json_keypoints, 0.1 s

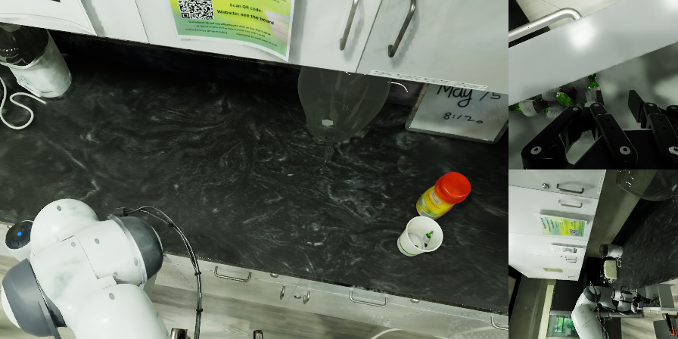R 367 428 -146, -10 3 -99, 52 86 -3, 37. Camera 160 -94 1026, 44 0 -90, 1 -100 1
{"arm": {"points": [378.2, 425.2, -26.8, 351.8, 404.1, -145.4, 381.2, 452.7, -146.9]}}

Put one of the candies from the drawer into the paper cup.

{"arm": {"points": [370.9, 415.6, -21.2, 341.5, 393.7, -138.8, 370.4, 441.4, -141.6]}}
